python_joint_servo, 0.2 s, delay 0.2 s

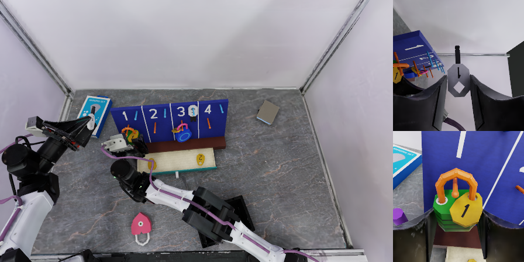R joints 62 151 115 34 55 -11, 431 203 111, 99 13 -4, 14 -97 20, 58. L joints 20 79 42 37 47 -92, 397 292 289, 90 -44 2, 0 4 100, 34. Camera 56 -23 877, 47 -2 -88, -2 -100 1
right.servo_j([1.075, 2.633, 2.005, 0.585, 0.953, -0.186])
right.gripper.move(0.058)
left.servo_j([0.355, 1.373, 0.741, 0.642, 0.817, -1.603])
left.gripper.move(0.034)

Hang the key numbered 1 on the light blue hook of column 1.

right.servo_j([1.071, 2.643, 1.988, 0.611, 0.929, -0.188])
right.gripper.move(0.017)
left.gripper.move(0.000)
